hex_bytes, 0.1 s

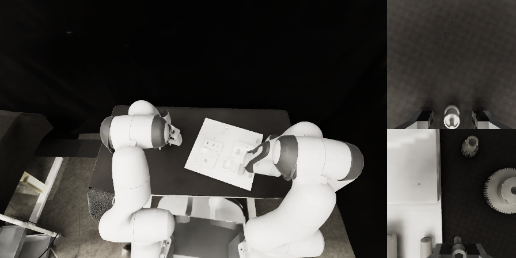R 376 1096 504, 0 100 -2, 93 -1 -37, 11. L -159 1134 691, -1 100 0, 94 0 -35, 38. Camera 1152, 1 82 57, 100 -1 0

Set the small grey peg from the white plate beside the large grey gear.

7FD8038297FF7FF80DFFF800800800800800800856
